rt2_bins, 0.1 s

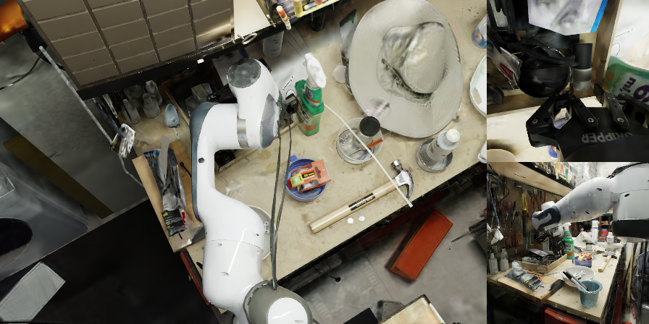R 708 -166 39, -8 -27 -96, 6 -96 27, 46. Camera 328 157 1273, 26 -15 -95, -49 -87 0

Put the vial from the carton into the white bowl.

0 128 128 128 128 128 128 122
